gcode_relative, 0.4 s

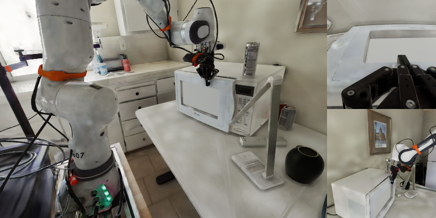R 605 179 276, 14 4 -99, -19 98 1, 1. Camera 48 -470 535, 37 83 -42, 90 -44 -8

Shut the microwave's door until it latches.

G91 G1 X31.8 Y5.7 Z-0.6 A-0.3 B0.1 C1.7 S0.0
